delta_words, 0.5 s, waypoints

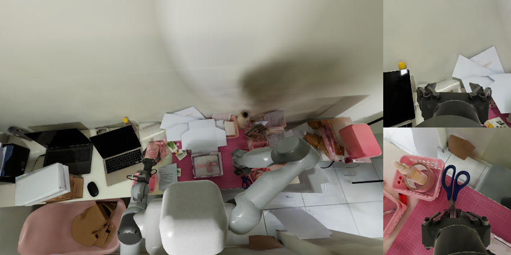R 323 1282 181, 21 97 -11, -80 10 -59, 15. L -277 1152 324, 10 25 96, 100 -1 -10, 89. Camera 1364, -1 92 38, 100 1 0

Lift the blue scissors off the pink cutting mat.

R up 10 away 5 tipaway 1 close 15
